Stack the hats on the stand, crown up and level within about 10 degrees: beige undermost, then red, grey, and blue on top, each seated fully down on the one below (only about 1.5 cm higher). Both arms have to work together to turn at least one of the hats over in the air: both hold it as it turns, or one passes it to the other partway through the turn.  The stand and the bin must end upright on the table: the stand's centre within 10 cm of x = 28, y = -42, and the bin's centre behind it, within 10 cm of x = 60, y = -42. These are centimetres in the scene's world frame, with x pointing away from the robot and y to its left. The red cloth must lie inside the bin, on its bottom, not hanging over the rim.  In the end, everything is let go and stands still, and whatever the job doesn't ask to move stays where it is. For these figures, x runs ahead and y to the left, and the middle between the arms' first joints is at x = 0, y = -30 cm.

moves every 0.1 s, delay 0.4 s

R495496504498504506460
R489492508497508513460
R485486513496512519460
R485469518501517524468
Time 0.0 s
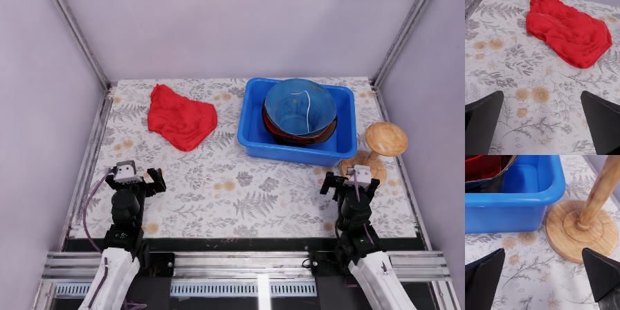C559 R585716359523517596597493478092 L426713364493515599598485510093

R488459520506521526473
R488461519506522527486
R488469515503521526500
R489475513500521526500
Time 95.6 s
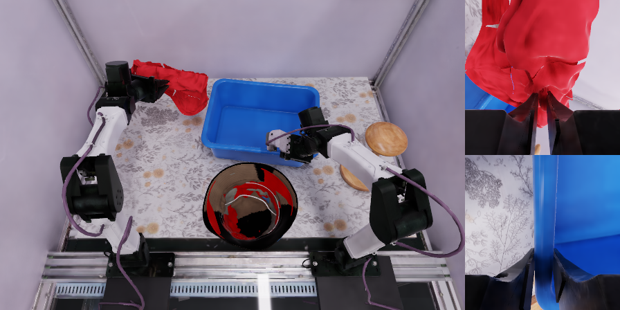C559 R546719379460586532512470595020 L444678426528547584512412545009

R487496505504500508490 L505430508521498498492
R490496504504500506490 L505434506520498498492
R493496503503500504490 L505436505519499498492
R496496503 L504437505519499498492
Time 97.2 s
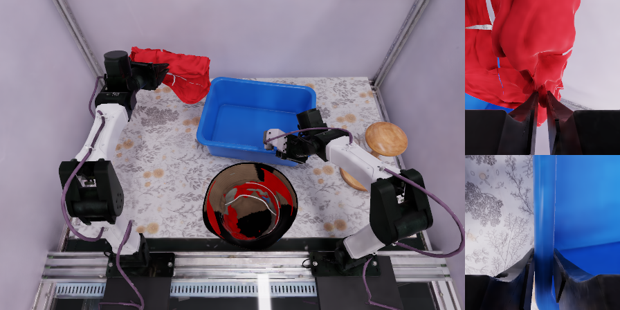C559 R541719380452581534515469594020 L446663429525534591505406534009

R502497501 L499504502
R501498502 L498512502497500500492
R501499502 L498513502496500500492
R501499502 L499513502496500500492
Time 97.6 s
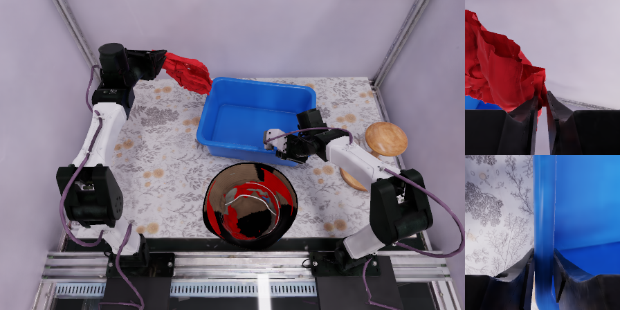C559 R541719380452581534515469594020 L446651429525522594505402521009

R501499502 L500513501496500500492
R500499502 L500513501496500500492
R500499502 L500513501496500500492
R500499502 L499512501496500500492
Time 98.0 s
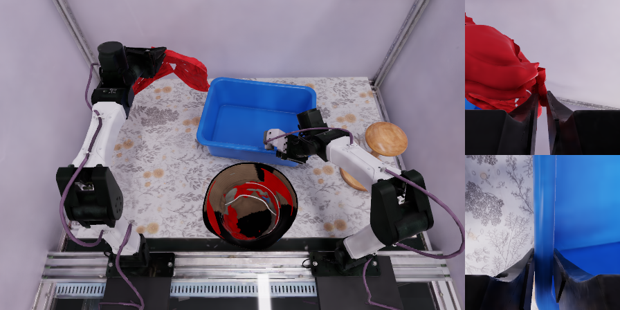C559 R541719380452581534515469594020 L446649429525520595505402520009

R501499502 L500512501496500500492
R501499502 L500511501497500500492
R500499502 L501510502
R500499502 L500508502
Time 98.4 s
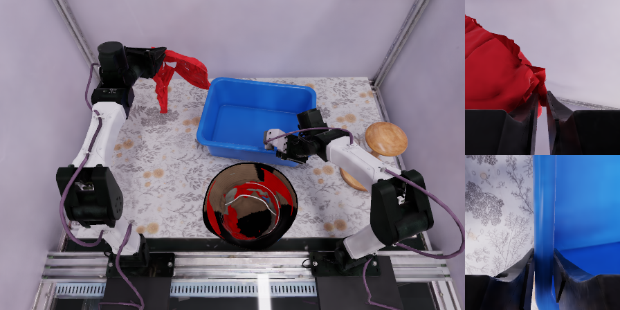C559 R541719380452581534515469594020 L446650429525521595505402520009

R500499502 L500505502
R500499502
hold
hold
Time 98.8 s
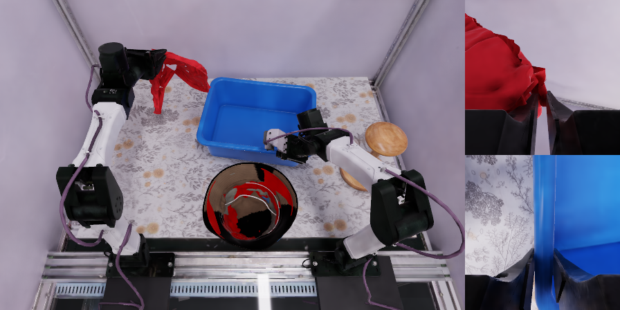C559 R541719380452581534515469594020 L446652429525523594505403522009

hold
hold
hold
hold
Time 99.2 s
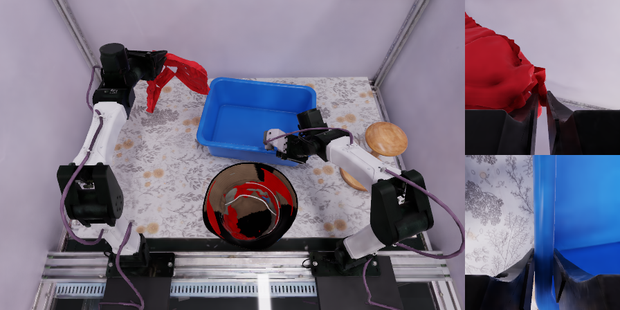C559 R541719380452581534515469594020 L446653430525524594505403523009

hold
hold
hold
hold
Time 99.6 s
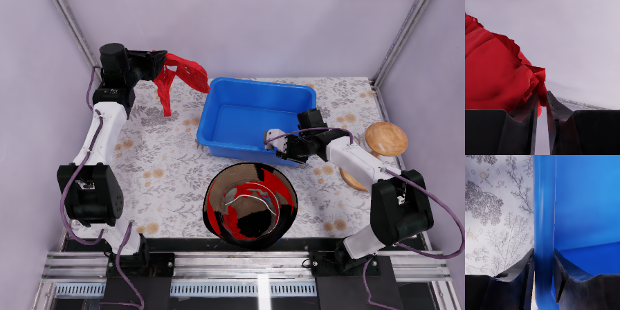C559 R541719380452581534515469594020 L446653430525524594505403523009

hold
hold
hold
hold
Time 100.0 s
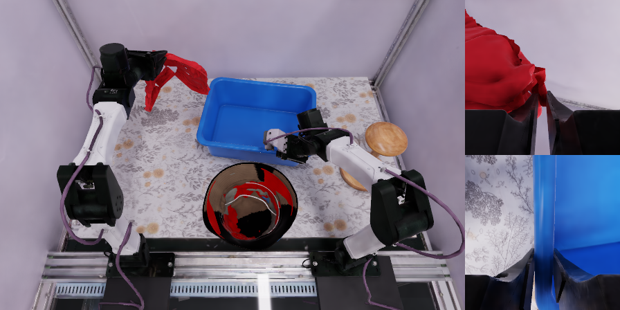C559 R541719380452581534515469594020 L446653430525524594505403523009

hold
hold
hold
hold
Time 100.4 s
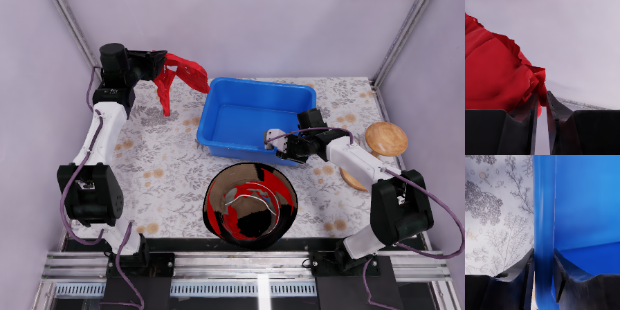C559 R541719380452581535515469594020 L446653430525524594505403523009

hold
hold
hold
hold
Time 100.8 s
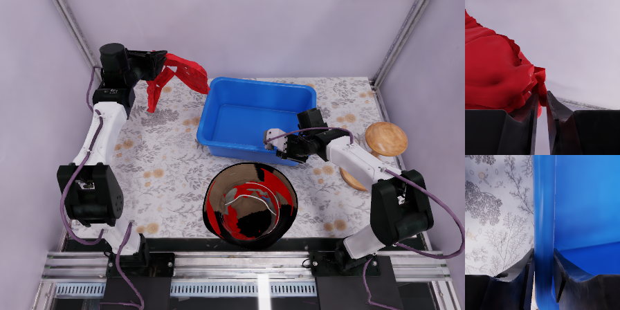C559 R541718380452581535515468594020 L446653430525524594505403523009

hold
hold
hold
hold
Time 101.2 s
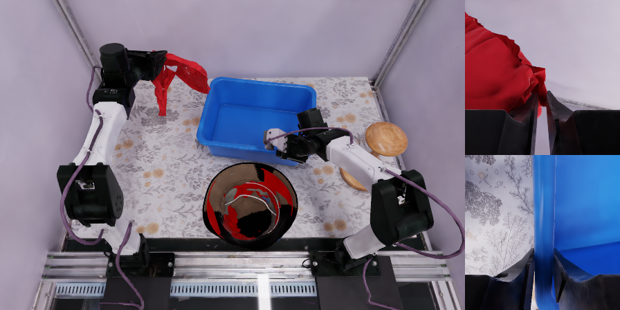C559 R541718380452581535515468594020 L446653430525524594505403523009

hold
hold
hold
hold
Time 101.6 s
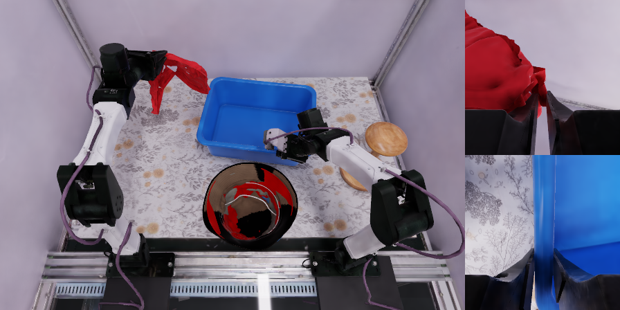C559 R541718380452581535515468594020 L446653430525524594505403523009

hold
hold
L513493497
L527487494500501500492
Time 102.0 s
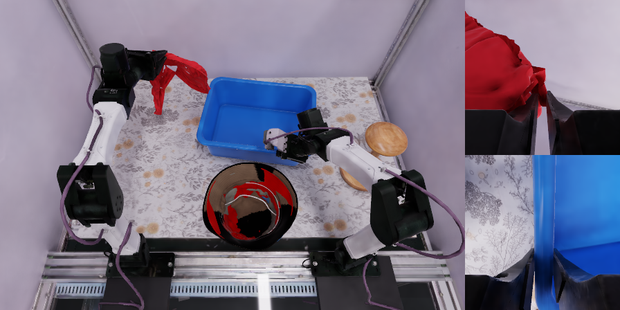C559 R541718380452581535515468594020 L446653430525524594505403523009

L538481492
L532480492
L530477492500499499492
L528478492
L534480492499497500492
L527483492
L530486492
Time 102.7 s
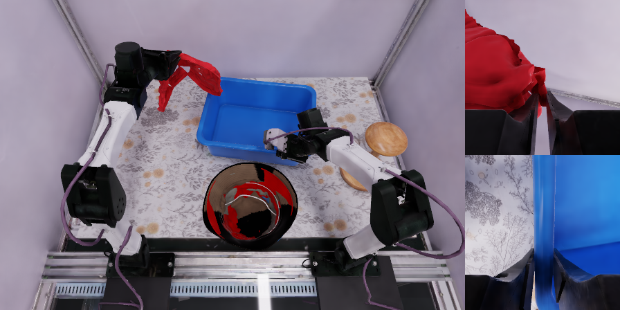C559 R541718380452581535515468594020 L458651428530524592507403523009

L528492495498497500492
L533495495498496500492
L527495497498497500492
L531499497
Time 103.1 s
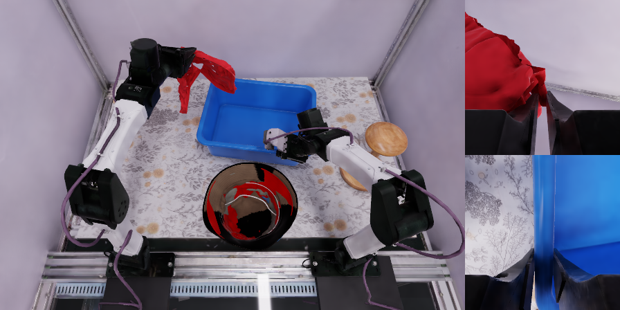C559 R541718380452581535515468594020 L470647425531523592507403522009

L530502499497497501492
L536503499497496501492
L528502500498497501492
L530501498498497500492
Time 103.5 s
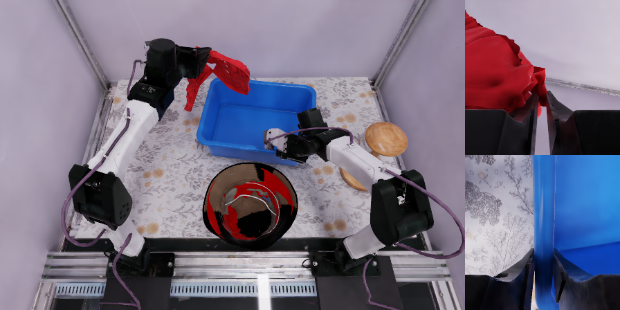C559 R541718380452581535515468594020 L481645422532522592507403521009

L529501499498496501492
L535499499499496501492
L528499500499496501492
L531504497498497501492
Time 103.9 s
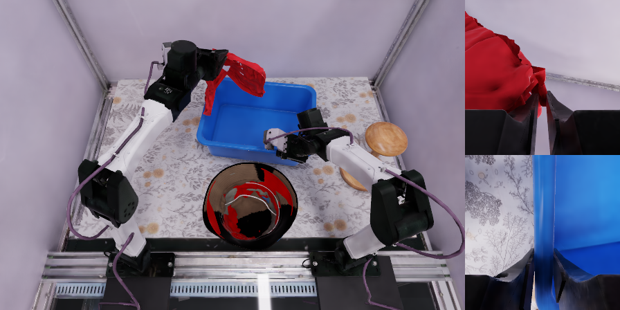C559 R541718380452581535515468594020 L493646421534523591508403522009

L529507498497497501492
L534507499497496501492
L531519499496496501492
L528531498496497502492
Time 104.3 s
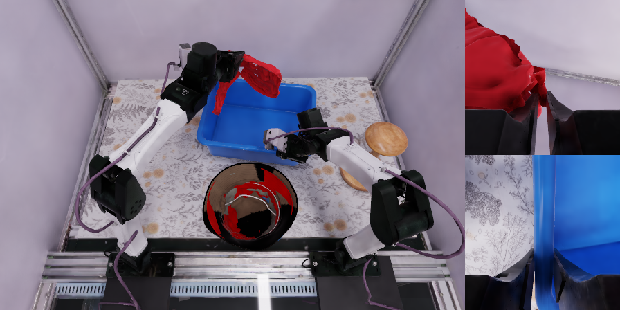C559 R541718380452581535515468594020 L504646419534523591508403522009

L518536500495496502492
L507544504496496502492
L502549507496496502492
L499547507496496502492
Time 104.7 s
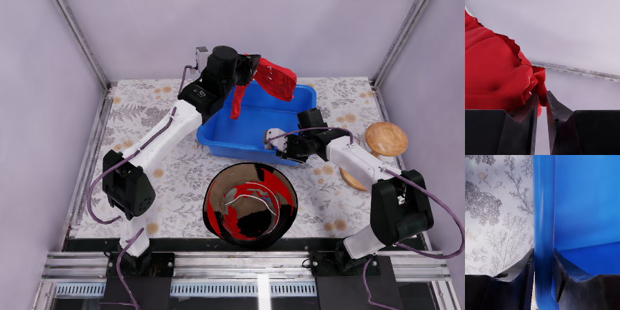C559 R541718380452581535515468594020 L515648417535524590508403523009

L499543506497496501492
L500539506499497500492
L500536505499497500492
L500541505497497501492
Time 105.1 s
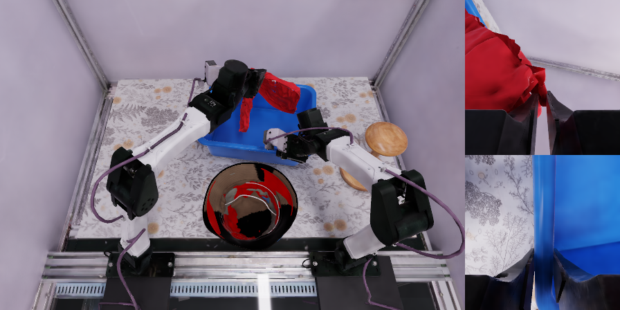C559 R541718380452581535515468594020 L518662416534530589511405528009

L501543505495498502492
L501539504494498502492
L500545503489499504492
L499549501485499506492
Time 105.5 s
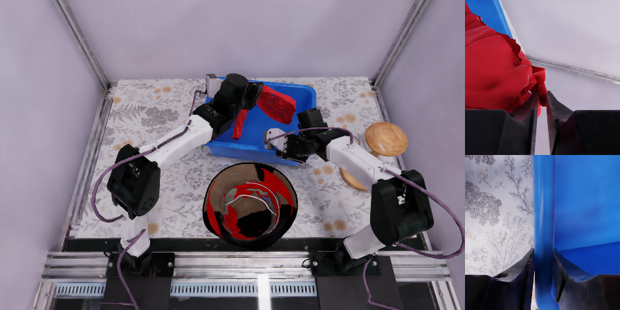C559 R541718380452581535515468594020 L518674417533534588512406532009

L499544500485500506492
L499551497481501508492
L499551497478502509492
L497551496478502510492
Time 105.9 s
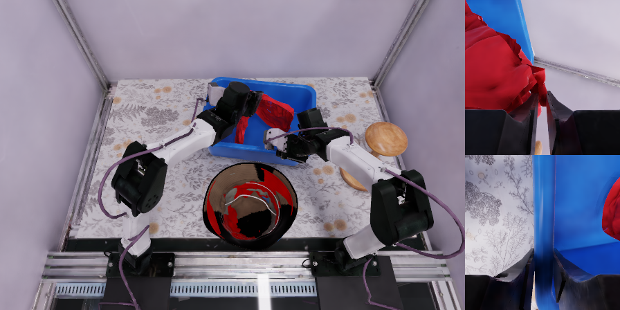C559 R541718381452581535515468594020 L518683417532538587513408536009

L493564494473503513492
L490575490469504515492
L491571488471504515492
L490574485470505515492
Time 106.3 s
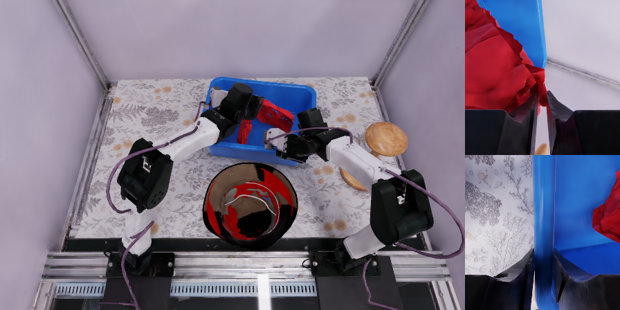C559 R541718381452581535515468594020 L520691418532547583515412544009

L490569482471505514492
L491556485474505513492
L489544488479504511492
L486539488482503511492
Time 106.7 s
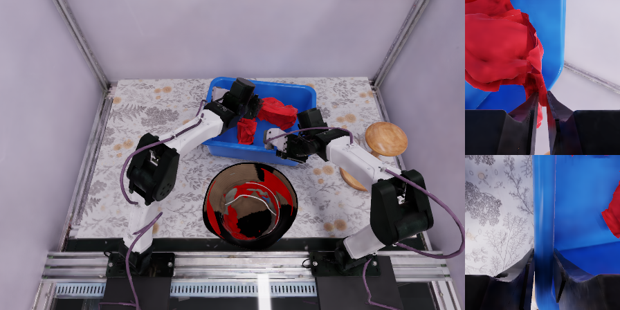C559 R541718381452581535515468594020 L519701420530560574521420557009

L485536488485504510492
L486536489486504510492
L487536490487504510492
L487535491487503509492
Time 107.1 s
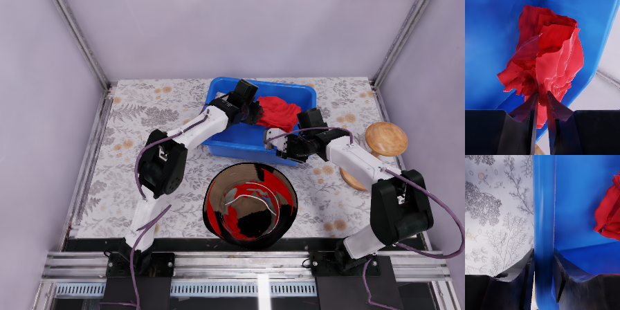C559 R541718381452581535515468594020 L520711419529573562528432568009

L488534491487503509492
L488532491488503509492
L488530491488503509492
L488527490489503508492
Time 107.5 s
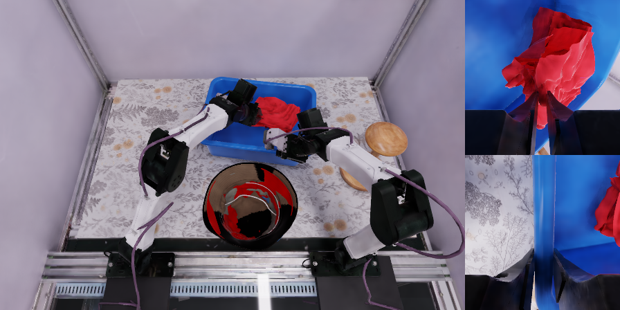C559 R541718381452581535515468594020 L519715419529577557531436571009

L488524489490502508492
L488521490491501507492
L488519491492501507492
L489519492493501506492
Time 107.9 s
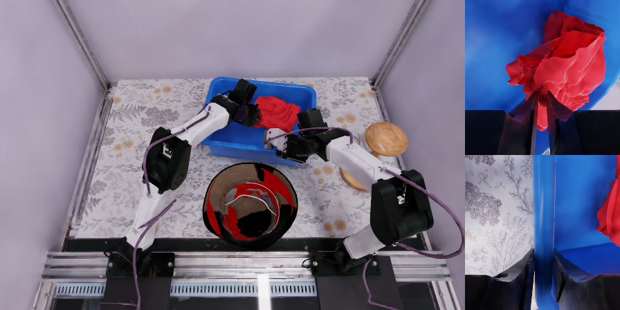C559 R541718381452581535515468594020 L519718419528580553534440572009

L489518492493501506492
L490515492494500505492
L492510493495500504492
L496504496497500502492
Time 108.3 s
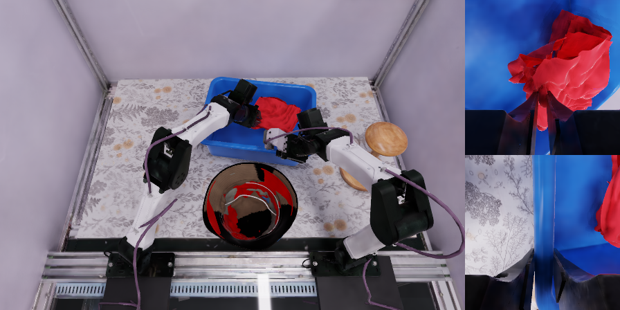C559 R541718381452581535515468594020 L519720418528581551535442573009

L499500498
L500498501
L500498501
L501498501
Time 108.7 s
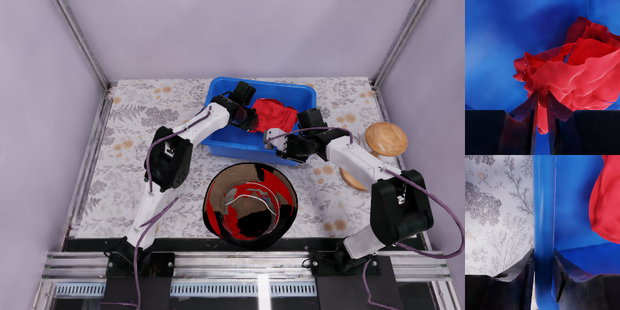C559 R541718381452581535515468594020 L517724416525585546538448576009

L501498501
L501498501
L501498501
L501498501
L501498501
L501498501
L501498501501499500540
L501498501501499500540
L501498501501500500537
L501498501501500500505
L500498501
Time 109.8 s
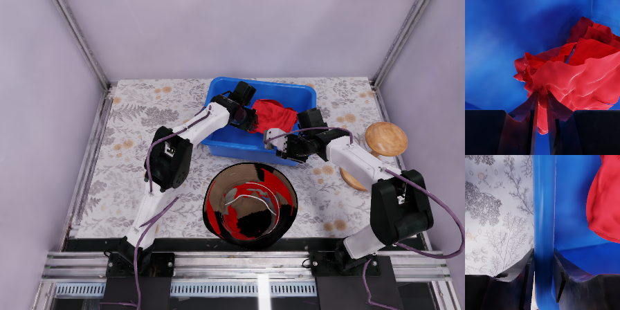C559 R541718381452581535515468594020 L516724416524586545539449577011

hold
hold
hold
L500488498
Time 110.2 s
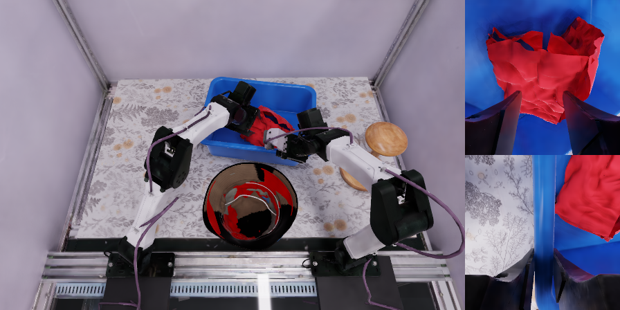C559 R541718381452581535515468594020 L516724416524586545539449576050

L500476497
L498462495501501499500
L495453492501503499500
L492457488500503499500
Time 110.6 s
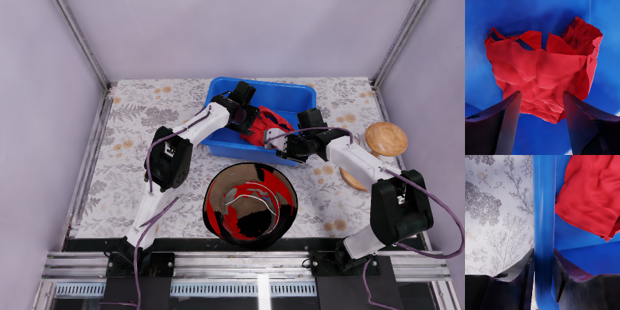C559 R541718381452581535515468594020 L516724416524585546539448576050

L489450485500505498500
L488442484501507496500
L487441484502509496500
L483445476503511494500
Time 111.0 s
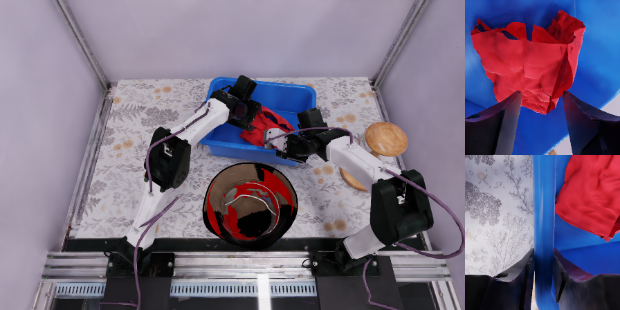C559 R541718381452581535515468594020 L517717417526584548538446575050

L478453467503513494500
L476461461503514493500
R502500507500499500490 L475469460504515492500
R503500514500498500490 L477476462506516491500
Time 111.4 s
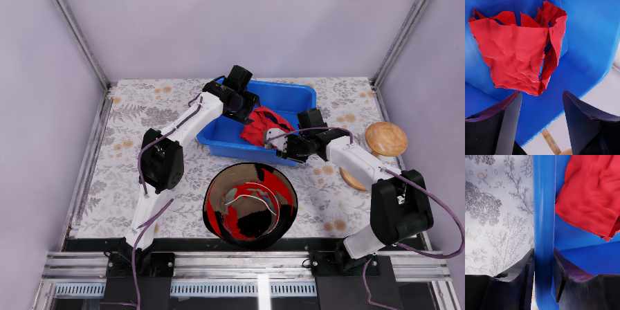C559 R541718381453581535515468594020 L515704416530582549539443572050

R504500521500497500490 L477483460506517490500
R502499518 L486487471506514492500
R503498518500497500490 L487485471507514491500
R504497517 L487485469508515490500
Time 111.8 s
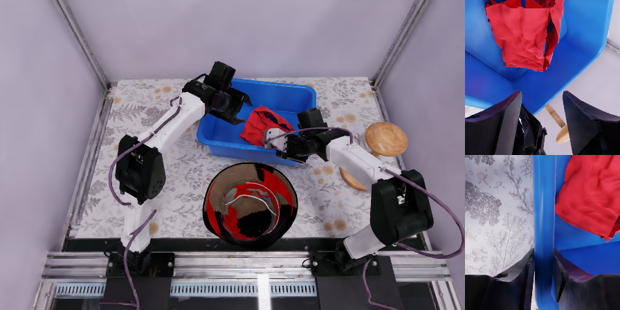C559 R541718381453581535515468594020 L506694406538580547542440568050

R504497522499497501490 L480488460507516490500
R504498524499497501490 L477486457507517489500
R505497524499497501490 L479484457509518488500
R505498522498497501490 L481488455509519488500
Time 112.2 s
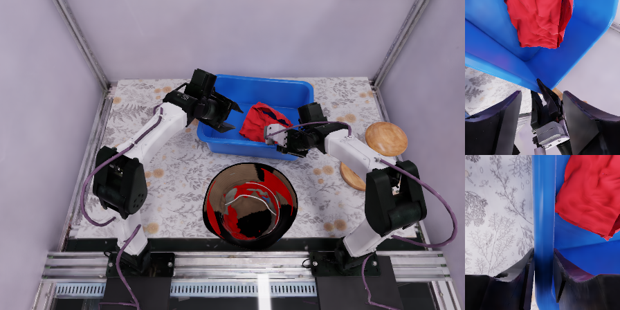C559 R542719387452581534512467594020 L499692397547575546545435561050

R505498521498497501490 L483494453508520488500
R505498521498497502490 L484496451508521488500
R504498520497497502490 L485498451508521488500
R504498520497497502490 L486500450509522488500
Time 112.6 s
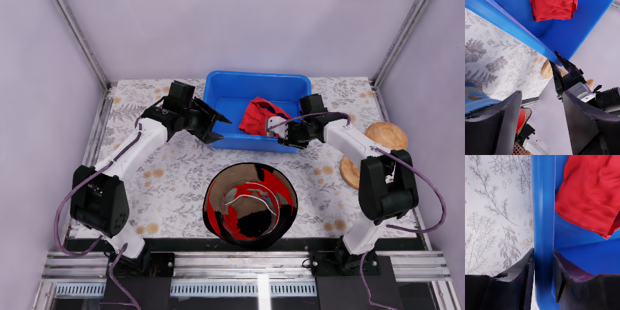C559 R543719394451581533508466594020 L490690386558569544545428553050

R504499520497497502490 L487502449509522487500
R504499518497497502490 L489504449509522487500
R504499518496497502490 L490506448509522487500
R504499518496497503490 L491507447509523487500
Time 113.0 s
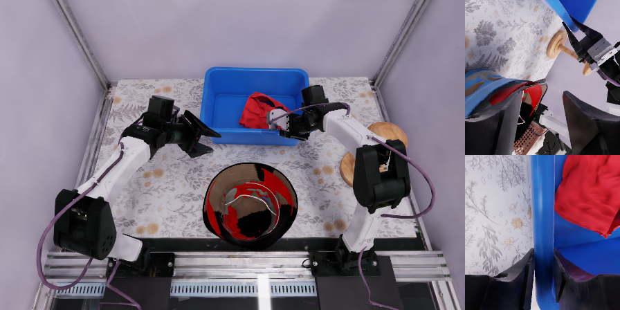C559 R545719401451581532505466594020 L484690375568562540545423545050

R504499517496497503490 L491507449509522487500
R502500508496498503490 L491509448508522486500
R501499500495499503490 L491510447508522486500
R499499494495500503490 L492510447506521487500
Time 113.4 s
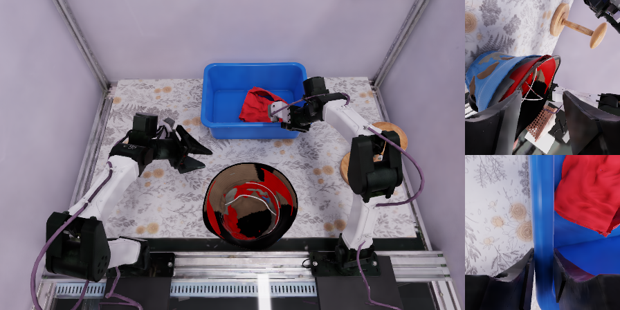C559 R546719411450581531502465594020 L478693361579552532542415532050

R498499493495500503490 L495506456504518489500
R498500493495500503490 L496505460502516489500
R498500493495500503490 L497504462501514489500
R498500493495500503490 L496506463500513490500
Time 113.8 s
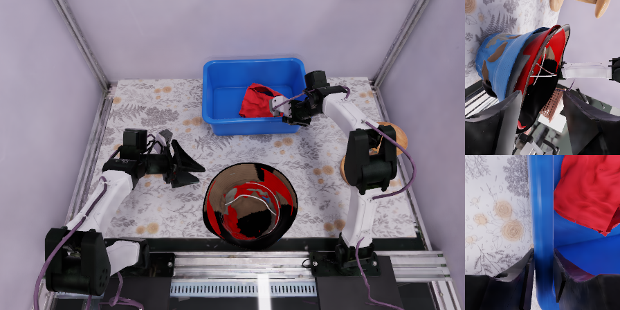C559 R547719416449581530499465594020 L473696350587542524539410518050

R498501493496500503490 L497505465499512490500
R498501493496500503490 L498502469498510490500
R498502493496501503490 L499502472497509490500
R498502493497501502490 L499502474496508491500
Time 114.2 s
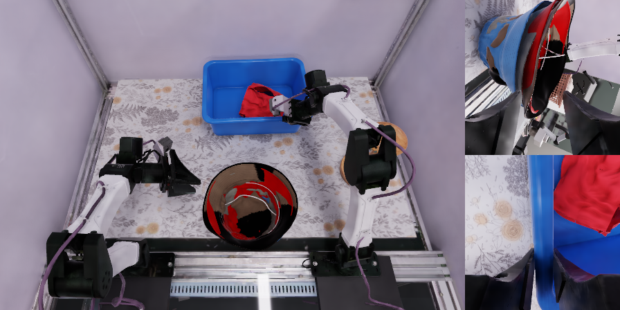C559 R547719416449581530499465594020 L471698343591537517536407509050

R498502494497501502490 L499502475495507491500
R498502494497501501490 L499500476495506490500
R498502494497501501490 L500498478495506490500
R499502495 L502496481495505490500
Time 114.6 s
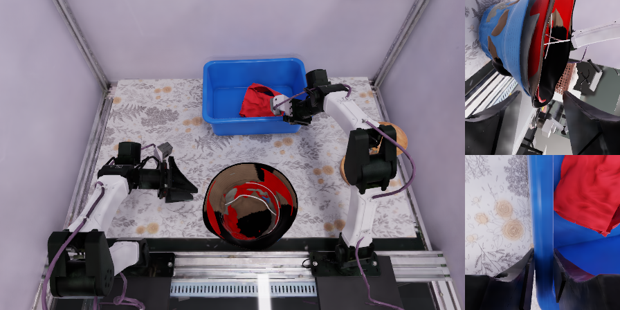C559 R547718416448581529499466594020 L470700338593535512535406502050

R499502495 L503494484495503491500
R500502496 L503492487495502491500
R500502496 L503492489495501492500
R501503497 L503492489495501492500
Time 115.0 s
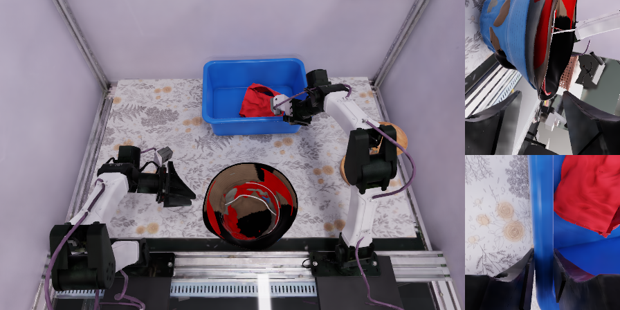C559 R547718415447580529500466594020 L469701335594534508534406500050

R502503497 L503492490495501492500
R502502497 L503493490495501492500
R502502497 L503494492496501494500
R502502497 L502495495497500495500
